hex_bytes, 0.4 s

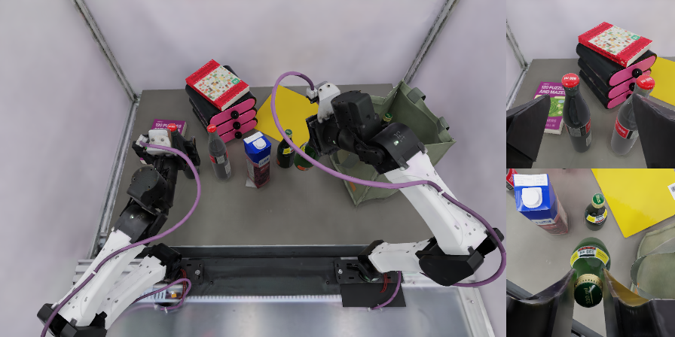R 139 629 441, -39 63 68, 86 -3 51, 27. L -230 633 453, 0 -6 100, 100 0 0, 85. Camera 959, -3 87 49, 100 4 0

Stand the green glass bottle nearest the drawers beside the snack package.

63576C9608147727FDFFF800800800800800800008
